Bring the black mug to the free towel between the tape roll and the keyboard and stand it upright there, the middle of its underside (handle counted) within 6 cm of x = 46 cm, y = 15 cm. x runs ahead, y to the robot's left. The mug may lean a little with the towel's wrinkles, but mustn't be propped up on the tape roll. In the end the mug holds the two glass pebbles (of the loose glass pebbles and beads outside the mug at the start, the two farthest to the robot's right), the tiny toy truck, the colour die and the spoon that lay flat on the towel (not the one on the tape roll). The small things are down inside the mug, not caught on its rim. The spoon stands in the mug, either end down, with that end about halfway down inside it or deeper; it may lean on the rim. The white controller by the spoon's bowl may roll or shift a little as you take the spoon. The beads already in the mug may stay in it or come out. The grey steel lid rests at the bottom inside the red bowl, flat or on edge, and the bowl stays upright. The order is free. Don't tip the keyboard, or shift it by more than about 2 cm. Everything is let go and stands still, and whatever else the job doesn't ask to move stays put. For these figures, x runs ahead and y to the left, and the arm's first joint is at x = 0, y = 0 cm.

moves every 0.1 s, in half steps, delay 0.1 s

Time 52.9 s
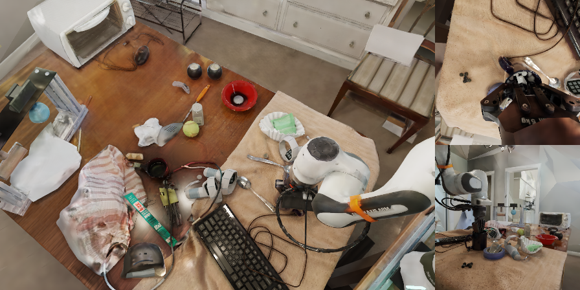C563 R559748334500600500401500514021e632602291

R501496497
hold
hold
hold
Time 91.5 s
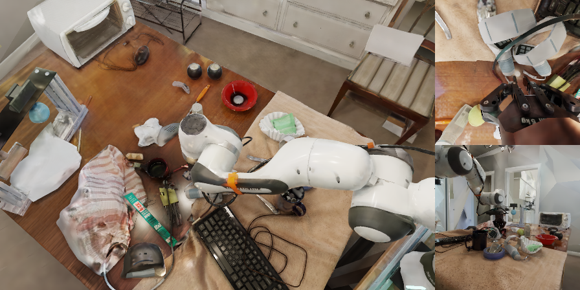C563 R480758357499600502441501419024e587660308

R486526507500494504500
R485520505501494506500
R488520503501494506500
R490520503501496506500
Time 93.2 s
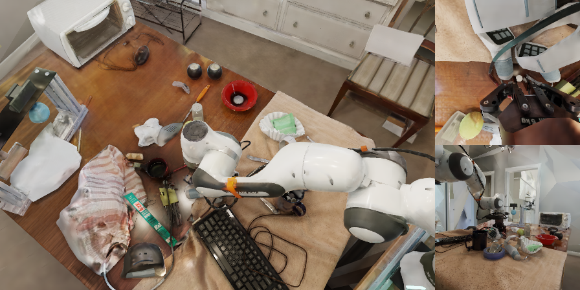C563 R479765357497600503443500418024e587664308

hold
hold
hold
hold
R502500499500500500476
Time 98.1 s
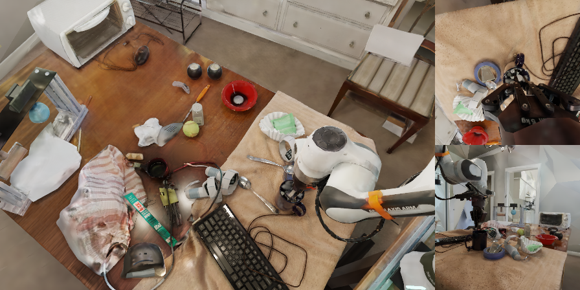C563 R560734332502600499431501427016e642598287

R486476518502508504490
R484476519502508504490
R483478519502506504490
R483478519502506504490
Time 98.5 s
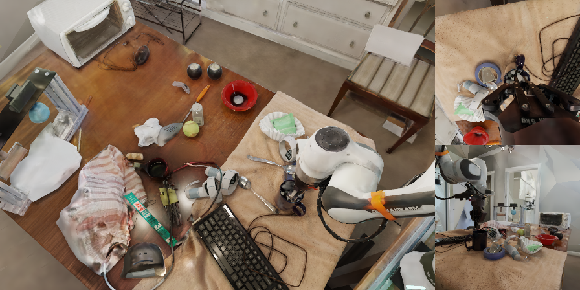C563 R561734332502600499431501427016e643598286

R484480517502506504490
R486484513
R490492507
R495498503
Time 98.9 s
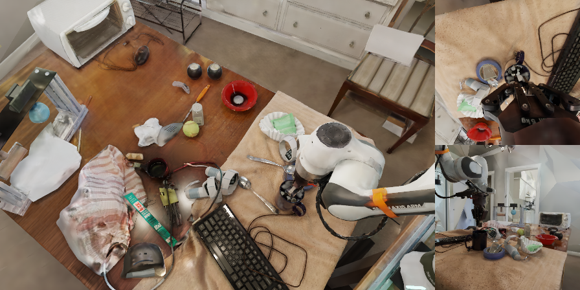C563 R559731334500600500429500429016e644597286

hold
R501504497
R501504497
R501504497
R501504497
R499504498
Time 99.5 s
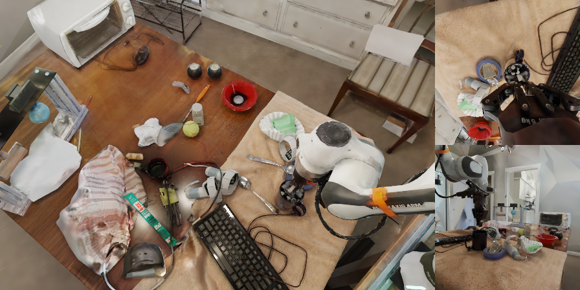C563 R559731334500600500429500430016e644597286

hold
hold
hold
hold
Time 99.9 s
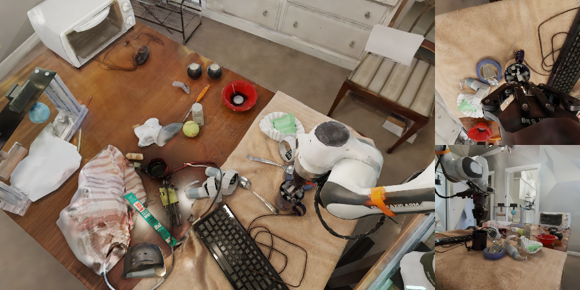C563 R559731334500600500429500430016e643598286

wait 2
R501524497
R501544497
R501560497
R497550499
R496548502
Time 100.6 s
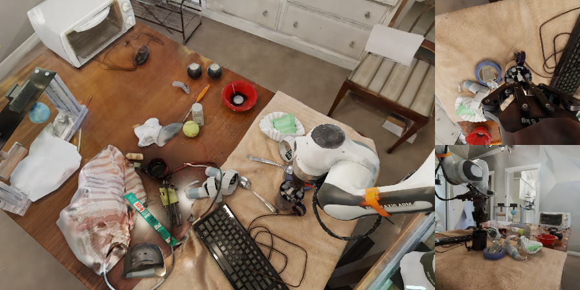C563 R560736334502600499429501430016e640598288

R496540502
R495536503503498505490
R496532502503498505490
R496528502503498505490
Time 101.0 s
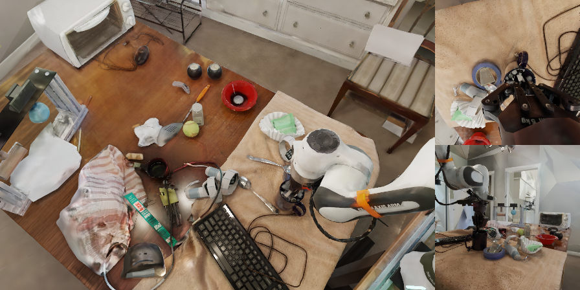C563 R560742334503600498429501430016e636600290

R496526502503498507490
R496524502503498507490
R498524501503498505490
R500520500503498505490
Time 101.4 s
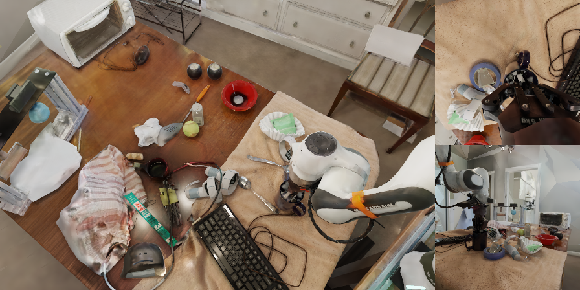C563 R559745334503600499429501430016e634601291

R498514501503498505490
R498508501503498507490
R498504501503498507490
R498504501503498507490
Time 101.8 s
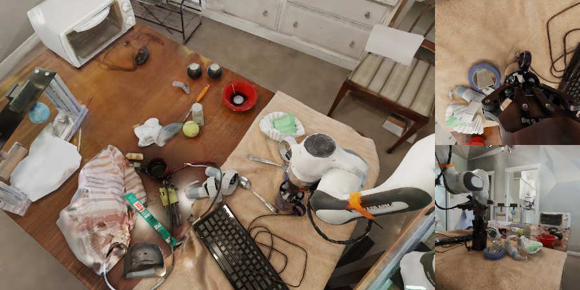C563 R559747334503600499429501430016e632602292

R500504500503498505490
hold
hold
hold
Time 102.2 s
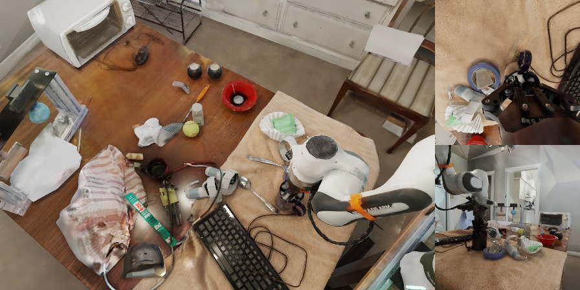C563 R559747334501600500429500430016e632602292

hold
hold
R500496500
R500496500
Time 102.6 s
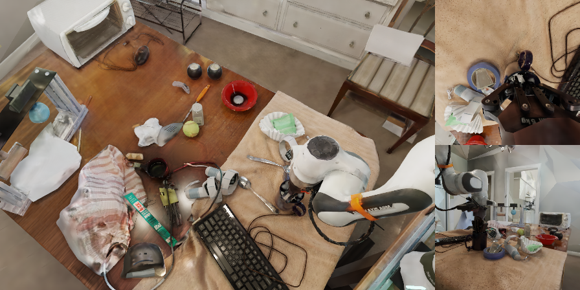C563 R559748334500600500429500429016e632602292

R500496500
R500496500500500500516
R500496500500500500516
R500496500500500500516
R500496500500500500508
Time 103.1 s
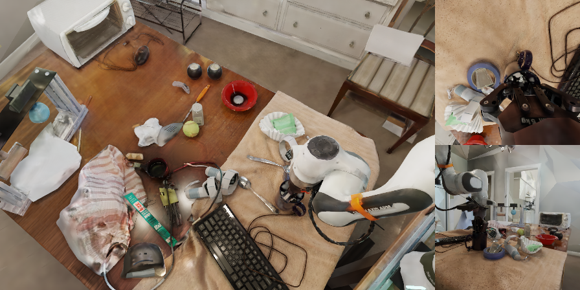C563 R559747334500600500429500429028e633601292

R502458499
R502418499
R494386501
R484368503497500495500
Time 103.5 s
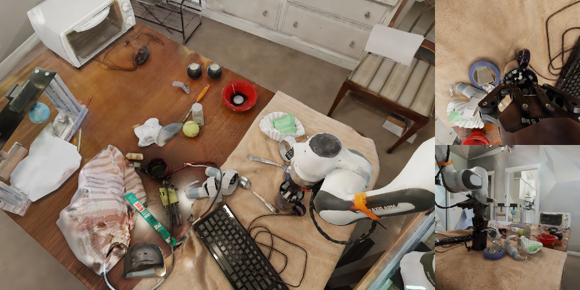C563 R558742334499600500429500429032e636600290

R460408513495500494500
R439458520491502491500
R429502523490502489500
R418534528489500486500
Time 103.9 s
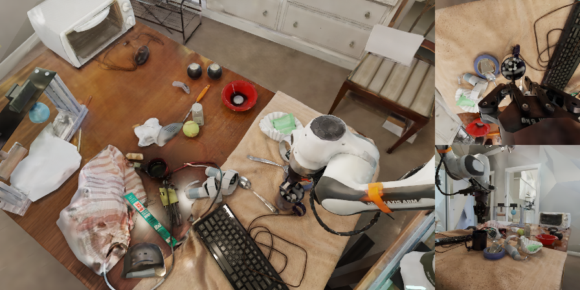C563 R553727336499600499429499429032e641598287

R411550532488500484500
R412552533489500486500
R431544527491500486500
R441538524492500488500
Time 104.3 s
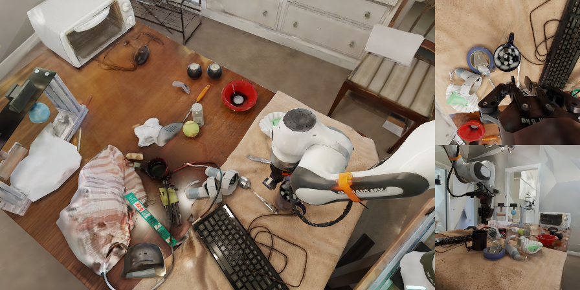C563 R543731339503600495429499429032e631603292

R450530520493500490500
R453524518493500490500
R459522515493500490500
R464522513496500491500
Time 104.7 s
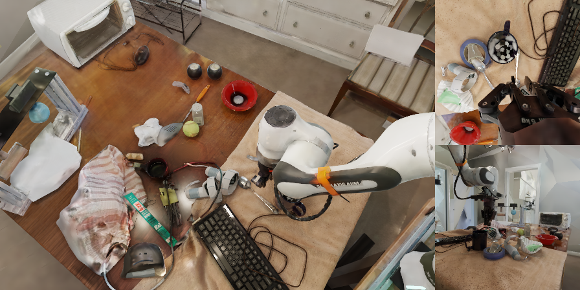C563 R536734341505600493429499429032e623607296

R468522513496500491500
R474522510496502491500
R476520509496502491500
R476520509497502493500
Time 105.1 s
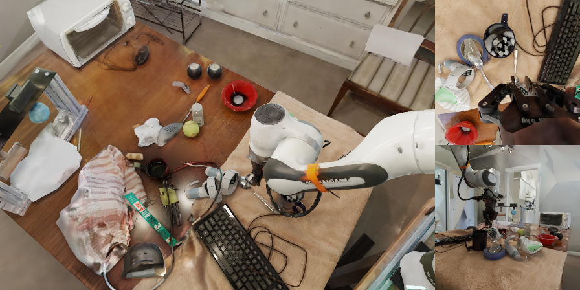C563 R532735342507599492430499429032e620610298

R479518508497502493500
R485518505497502493500
R491516504497502493500
R495514503497502493500
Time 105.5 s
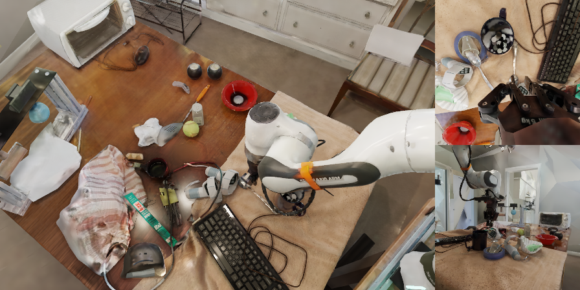C563 R530736343507599491430499429032e617611299

R496512502497502493500
R496512502497502495500
R495510503
R496508502
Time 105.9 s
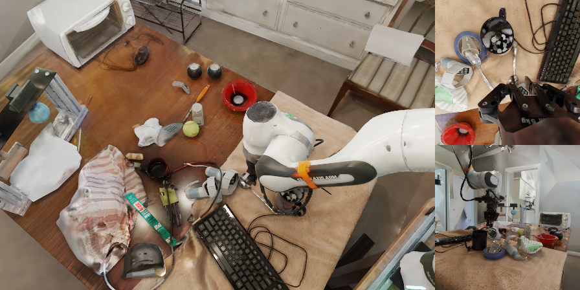C563 R530737343509599490430499429032e616612300

R498506501
hold
hold
R502496499
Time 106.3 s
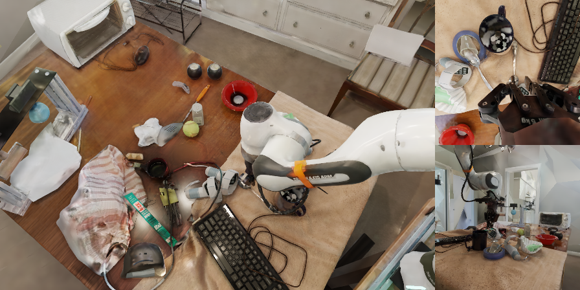C563 R529738344510599490429499429032e615614301

R502496499
R502496499
R504498498
R504498498
R504498498
R504498498
R505528497
R506558495
R506582495
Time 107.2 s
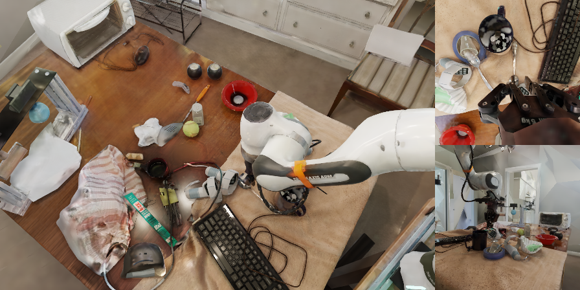C563 R529738344510599489429500430032e615614301

R501596497
R497596499
R494584501
R492570502
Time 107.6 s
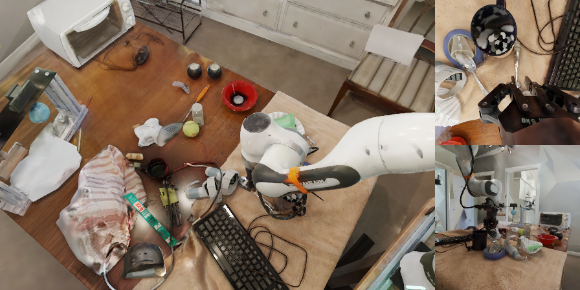C563 R531750342512599489429500430032e611617303

R492556502
R493542503
R493534503
R493532503
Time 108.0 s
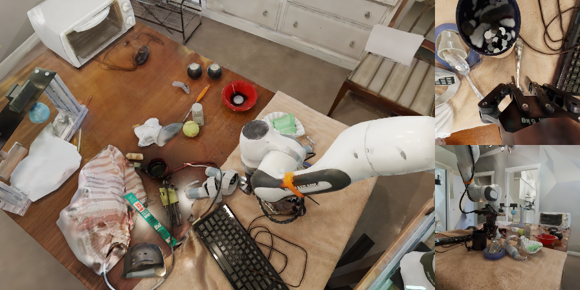C563 R532757342512599489429500430032e608621304

R493532503
R493532503
R493534503
R493530503
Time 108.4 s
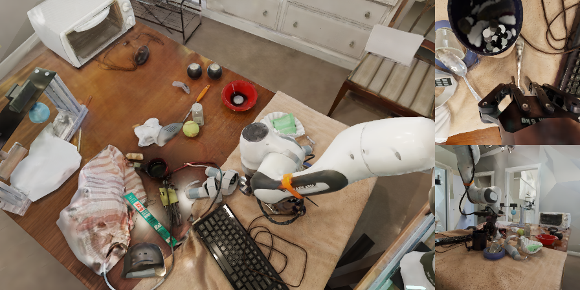C563 R532760342512599489429500430032e608622305

R493524503
R491518504
R491514504
R491512504
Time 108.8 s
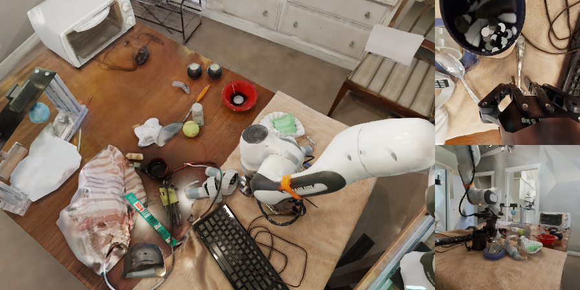C563 R532762342512599489429500430032e607623305

R495512503
R498510501
R500506500
hold
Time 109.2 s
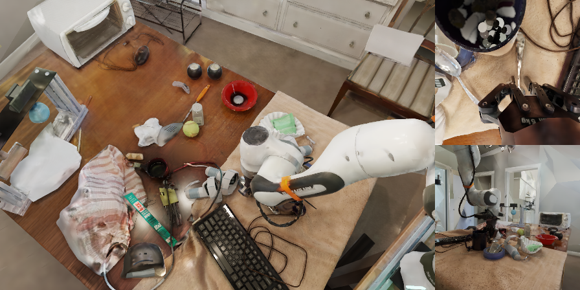C563 R531763342510599490429500430032e606623306

hold
hold
R503498501500498500468
R503498501500498500468
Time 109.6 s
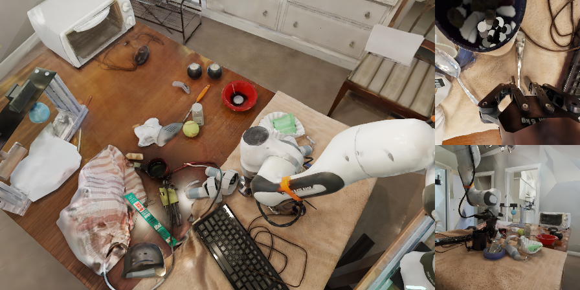C563 R530763342510599490429500430031e606623306

R502498499500498500470
R501500497499498498481
R501498497501498497489
R502498499501498497489
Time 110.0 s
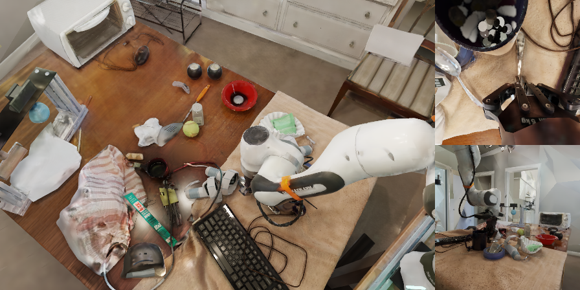C563 R530763342509599490429499430011e606623306

R503498501501498497489
hold
R511486508506512504490
R519474513513524509490
R520452510525522519490
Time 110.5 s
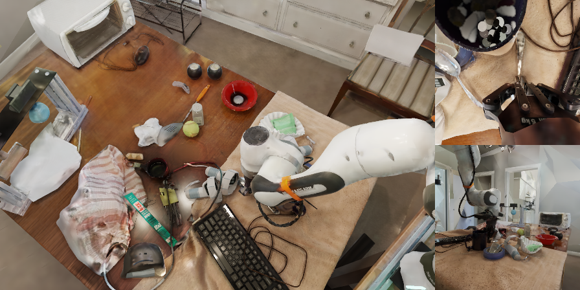C563 R530763342509599490429499430011e606623306

R521432503533516526490
R524398491538514528490
R529372482541516529490
R534350479541518529490
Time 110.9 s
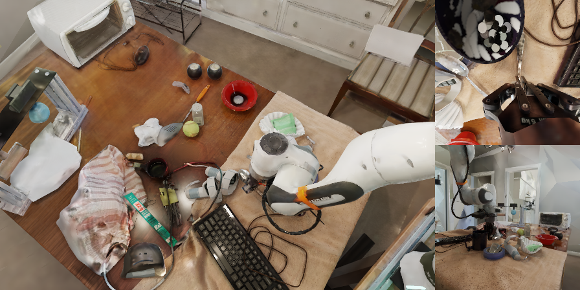C563 R531756345496600506423501436011e613615300

R539338479540520532490
R542336477538522533490
R542338477536522534490
R547354482533526531490
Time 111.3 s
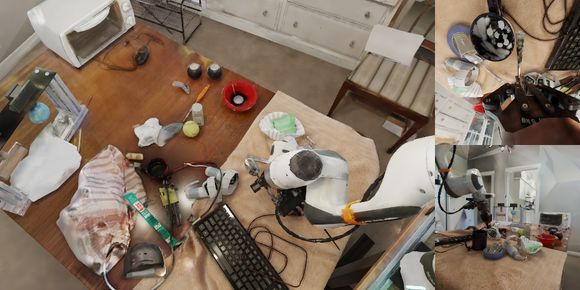C563 R533738344486595527419505441011e625604289

R548368488532530529490
R558398505527540520490
R562420519525546515490
R564442527521550512490
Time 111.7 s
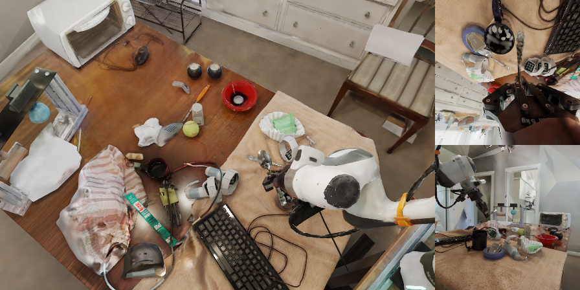C563 R540718342478586547411503454011e644597285

R562458532520552508490
R563470534519554507490
R562476537519554507490
R542480528514540506490
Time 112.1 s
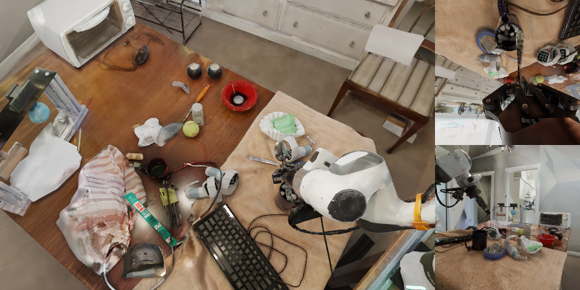C563 R549714346489580559403504477011e650596283

R540480527513536505490
R538480528513534505490
R538478528513534505490
R526478523511526504490
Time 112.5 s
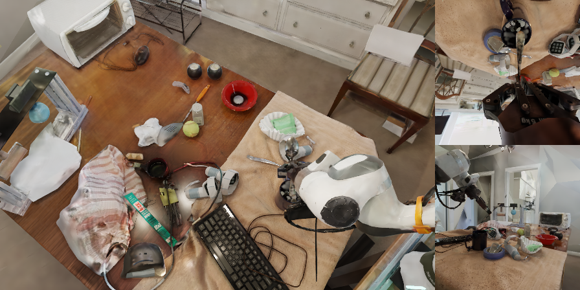C563 R555713349499577564400503495011e650596283

R521478521511522504490
R519480522511520504490
R518480523511520504490
R518480523511520504490
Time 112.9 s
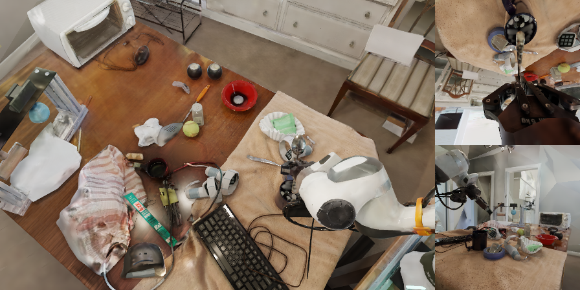C563 R559713351505575566400503504011e650596283

R516480524511520504490
R516482524511520504490
R510482522508516503490
R504484518507512501490
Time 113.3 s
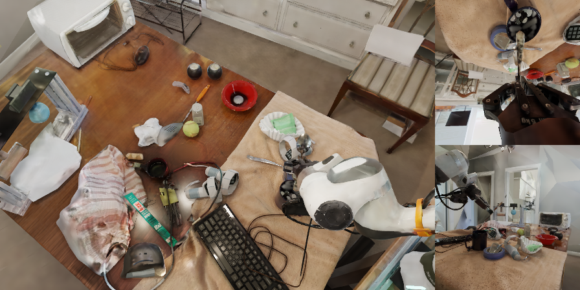C563 R562712352509573568401501512011e650596283

R499484516505510502490
R498484514505508502490
R496486515505506502490
R496486515504506500490
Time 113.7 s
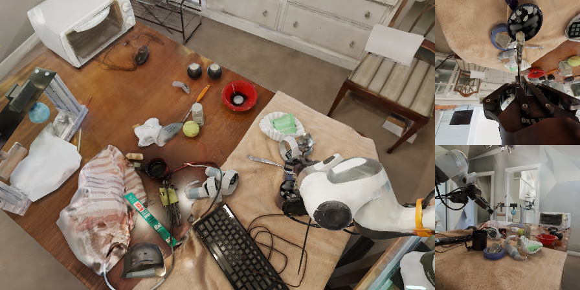C563 R563712352510572569401501514011e650596283

R495488513
R495494509
R497500504
hold
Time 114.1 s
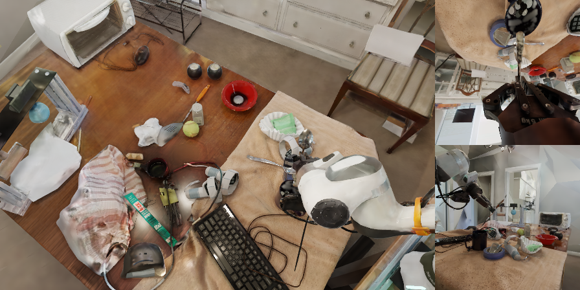C563 R562710354512571570401500516011e650596283

hold
hold
hold
hold
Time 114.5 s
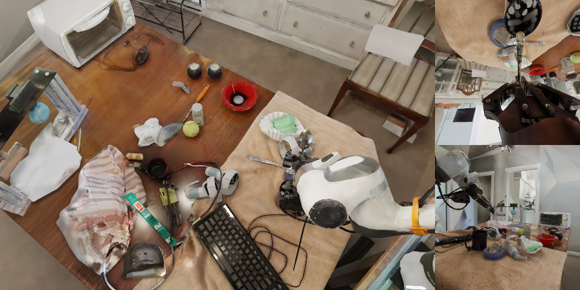C563 R562710354512570570401501516011e648596283

hold
R499522489
R496546482
R495570476
R493586472496500502490
R491586473
R489578477497496504490
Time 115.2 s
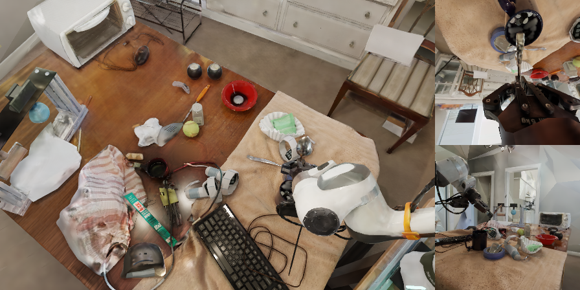C563 R562718351514571569402502519011e643597283

R489564481497494504490
R489544487497494504490
R489534490497494504490
R489528490500494504490
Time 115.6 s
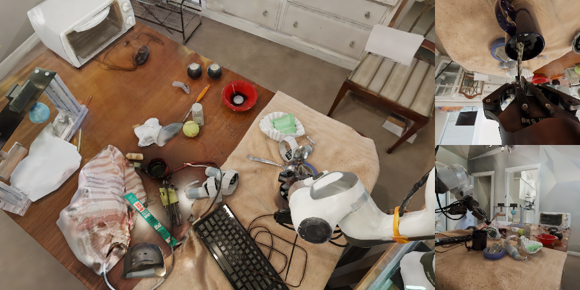C563 R562727348515571569402502519011e636599283

R487528491500494504490
R487528491498494505490
R487528491497494504490
R488526493497494504490
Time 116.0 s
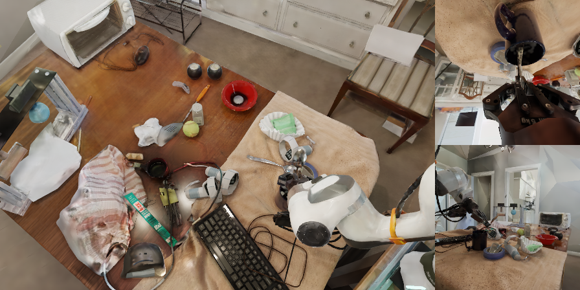C563 R562730347515571569402502519011e634600283

R486524494498494505490
R486520494498494505490
R487516495500494504490
R488512497499494503490
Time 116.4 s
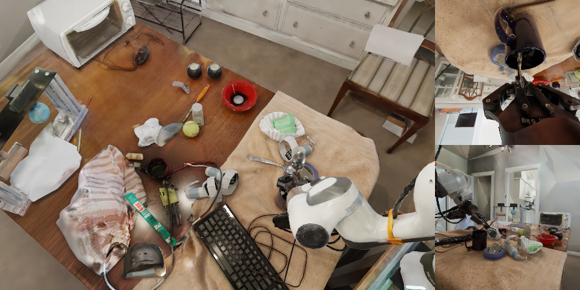C563 R562733347515571569402502519011e632600284

R488510497499494503490
R488506497497494504490
R488506497498496505490
R491504500
